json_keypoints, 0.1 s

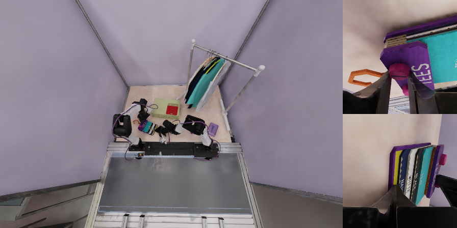R 154 170 17, -19 88 -44, 9 47 88, 0. L 240 303 58, -1 6 -100, -60 -80 -4, 23. Camera -164 -15 962, 47 3 -88, 1 -100 -3
{"right": {"points": [176.6, 64.6, 70.3, 153.3, 165.0, 8.1, 155.1, 174.3, 25.7]}, "left": {"points": [241.5, 294.9, 178.0, 227.1, 285.3, 57.3, 252.9, 319.8, 59.2]}}

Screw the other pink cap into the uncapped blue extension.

{"right": {"points": [175.6, 64.1, 70.1, 152.3, 163.0, 5.5, 154.5, 172.8, 22.8]}, "left": {"points": [236.0, 287.9, 179.1, 225.0, 290.8, 58.9, 249.8, 301.5, 59.9]}}
